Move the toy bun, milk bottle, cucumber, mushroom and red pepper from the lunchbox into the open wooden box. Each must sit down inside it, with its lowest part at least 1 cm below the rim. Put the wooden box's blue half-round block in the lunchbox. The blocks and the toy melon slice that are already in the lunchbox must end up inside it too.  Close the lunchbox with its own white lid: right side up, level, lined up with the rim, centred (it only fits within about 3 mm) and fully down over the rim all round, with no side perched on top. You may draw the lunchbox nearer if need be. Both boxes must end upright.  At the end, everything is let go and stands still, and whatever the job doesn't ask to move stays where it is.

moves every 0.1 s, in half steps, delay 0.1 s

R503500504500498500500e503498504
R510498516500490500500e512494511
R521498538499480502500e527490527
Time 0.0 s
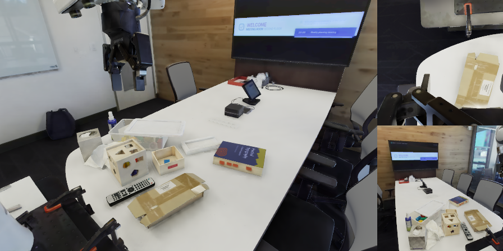C526 R463530357500596473426519565088e372446299

R539496565498466504500e544482545
R553496594497454505500e566478569
R567500624496442507500e584476590
R573508652495430509500e601478610
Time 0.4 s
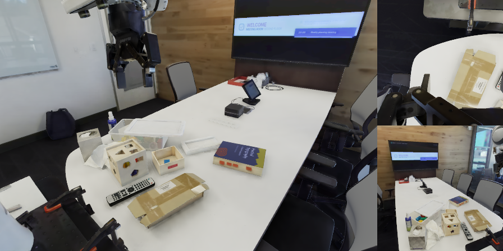C526 R466530365504596473417518553088e376445304

R576520678494420512500e613486627
R571536700493412514500e621496642
R565552721494406517500e625510655
R554572738495400518500e627528665
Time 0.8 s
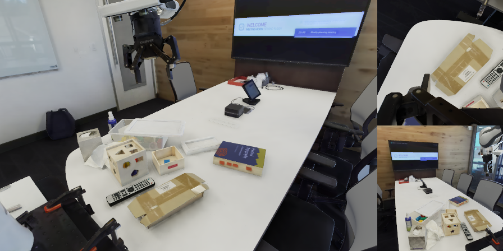C526 R475534393511596474402514510088e391443321

R542590750496398521500e624546671
R525606757497394523500e621566673
R518580686498426517500e589556630
R506590687502426519500e582570627
